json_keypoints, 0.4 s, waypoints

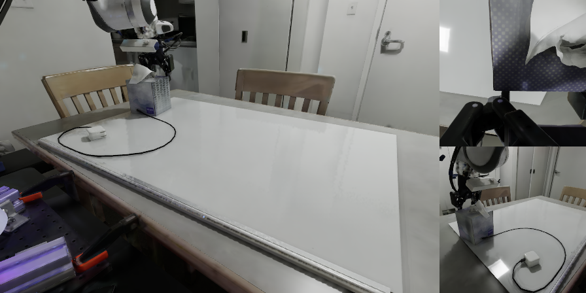R 697 360 117, 26 7 -96, -27 96 0, 66. Camera 35 -431 302, 72 54 -44, 60 -80 -1
{"arm": {"points": [666.1, 351.6, 232.9, 708.8, 319.2, 117.3, 685.3, 401.8, 117.4]}}

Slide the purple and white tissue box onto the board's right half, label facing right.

{"arm": {"points": [623.0, 348.0, 236.1, 673.9, 330.0, 120.6, 626.7, 402.0, 120.7]}}
